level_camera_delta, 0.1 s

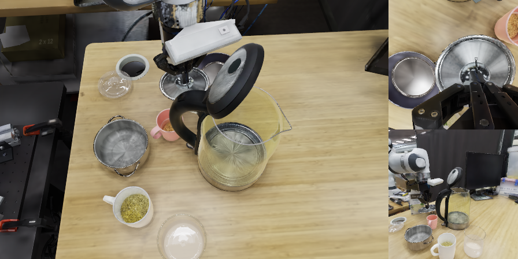R -23 532 406, 2 99 -11, -89 -4 -46, 4. Camera 623, 0 89 45, 100 0 0

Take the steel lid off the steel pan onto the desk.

R451507507509501501496
